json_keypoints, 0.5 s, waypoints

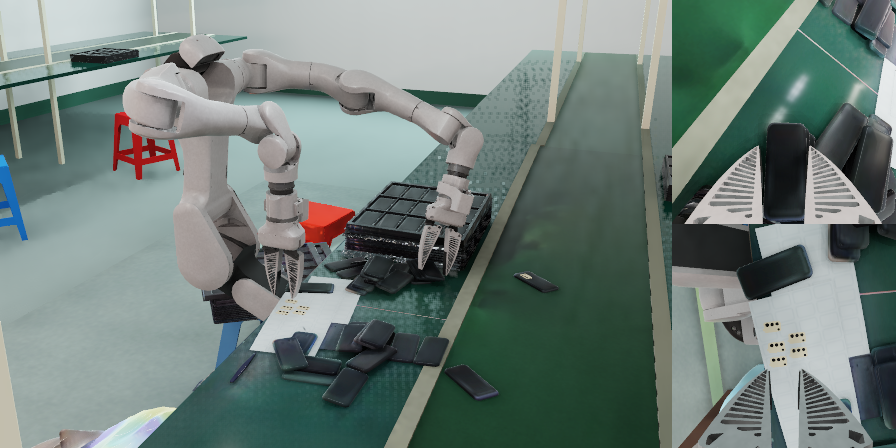R 314 -240 66, 0 0 -100, 100 -9 0, 37. L 591 85 34, -12 -39 -91, -83 -47 31, 59. Camera 953 -1671 799, -32 88 -34, 94 34 0
{"right": {"points": [313.4, -239.6, 186.4, 285.3, -237.1, 66.2, 342.5, -242.2, 66.5]}, "left": {"points": [605.3, 131.9, 143.1, 558.0, 66.5, 46.0, 623.2, 103.6, 21.3]}}

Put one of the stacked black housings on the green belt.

{"right": {"points": [313.5, -239.6, 186.4, 285.5, -237.2, 66.3, 342.7, -242.3, 66.6]}, "left": {"points": [605.6, 128.6, 140.6, 557.8, 62.7, 43.8, 624.2, 100.0, 18.7]}}
